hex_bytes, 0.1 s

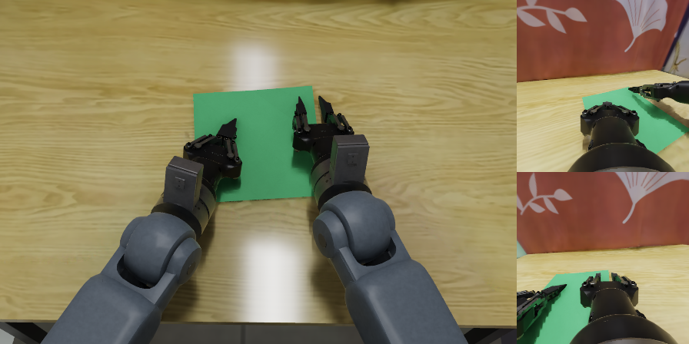R 84 909 556, -14 41 90, 99 11 10, 31. L -39 920 523, 30 40 87, 95 0 -32, 0. Camera 927, 0 90 43, 100 0 0

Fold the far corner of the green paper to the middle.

7DB80181B7F97FE7FDB09800800800800800800FFF
